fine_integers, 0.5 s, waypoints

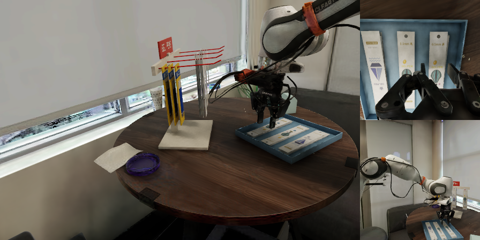R 625 -68 39, 1 7 -100, 96 -27 0, 47. Camera 302 626 386, 67 -63 -39, -71 -70 -9
62532,-6830,3898,-24667,-18718,-778,4723

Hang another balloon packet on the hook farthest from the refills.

62923,-7375,3876,-25072,-18873,-213,4691
